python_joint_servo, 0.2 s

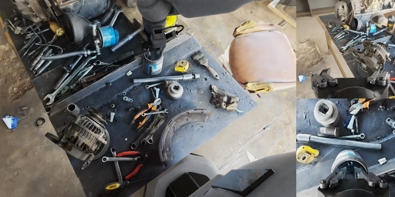R joints -138 -69 81 70 9 27 -62, 567 -138 77, 0 0 -100, 34 94 0, 20. L joints 133 -53 -112 -123 -52 33 51, 296 451 276, 77 -31 -56, -38 -93 0, 90. Camera 211 124 766, 30 -20 -93, -55 -83 1
right.servo_j([-2.410, -1.212, 1.420, 1.227, 0.161, 0.468, -1.085])
right.gripper.move(0.020)
left.servo_j([2.318, -0.929, -1.954, -2.145, -0.909, 0.581, 0.883])
left.gripper.move(0.090)

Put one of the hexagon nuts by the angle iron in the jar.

right.servo_j([-2.409, -1.211, 1.419, 1.226, 0.161, 0.469, -1.085])
